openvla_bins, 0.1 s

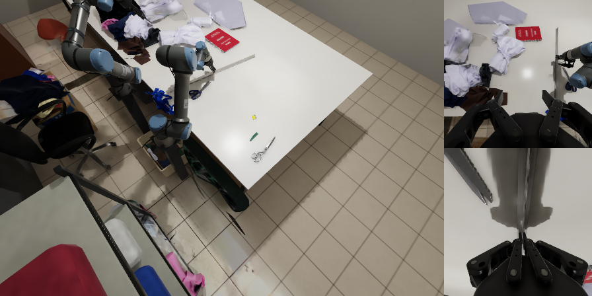R -74 -666 1754, 27 26 93, -55 -75 37, 4. L -570 -925 1415, 34 11 93, 67 67 -32, 88. Camera 1300, 2 -45 -89

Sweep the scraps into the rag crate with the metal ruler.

120 131 127 129 128 126 1 128 128 128 128 128 128 255
